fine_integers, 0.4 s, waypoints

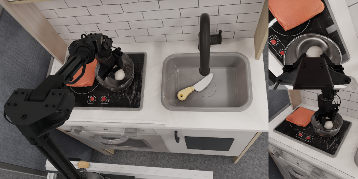R 341 4 110, 1 0 -100, 89 -46 1, 32. Camera 6 -251 764, 37 26 -89, 12 -97 -23
34086,427,11027,26769,16271,119,3247

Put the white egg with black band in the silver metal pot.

33853,340,9560,26852,16286,-97,4864
